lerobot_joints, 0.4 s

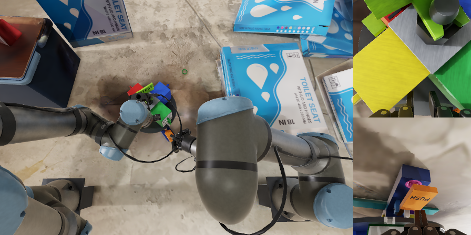R joints -4 -148 -140 60 68 -158, 270 15 94, 41 58 -70, -82 57 0, 1. L joints -121 -110 -137 -11 97 322, 336 131 158, 26 0 -97, 13 -99 3, 22. Camera 75 7 945, 33 -1 -94, -1 -100 1
{"right_j1.pos": -4.4, "right_j2.pos": -148.1, "right_j3.pos": -139.7, "right_j4.pos": 59.6, "right_j5.pos": 67.5, "right_j6.pos": -158.1, "right_grip.pos": 1, "left_j1.pos": -120.9, "left_j2.pos": -110.5, "left_j3.pos": -137.1, "left_j4.pos": -11.4, "left_j5.pos": 97.3, "left_j6.pos": 322.2, "left_grip.pos": 26}

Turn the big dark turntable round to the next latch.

{"right_j1.pos": -4.4, "right_j2.pos": -148.1, "right_j3.pos": -139.7, "right_j4.pos": 59.6, "right_j5.pos": 67.5, "right_j6.pos": -158.1, "right_grip.pos": 0, "left_j1.pos": -120.0, "left_j2.pos": -110.3, "left_j3.pos": -138.1, "left_j4.pos": -9.7, "left_j5.pos": 96.7, "left_j6.pos": 324.6, "left_grip.pos": 26}
